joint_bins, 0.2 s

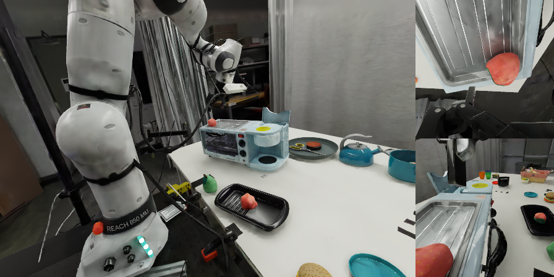R joints 2 21 31 -105 21 125 -82, 506 404 294, -19 43 -88, -97 -21 11, 88. Camera 56 -424 466, 39 86 -33, 87 -46 -17

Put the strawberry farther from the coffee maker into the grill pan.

134 137 127 125 126 141 129 255
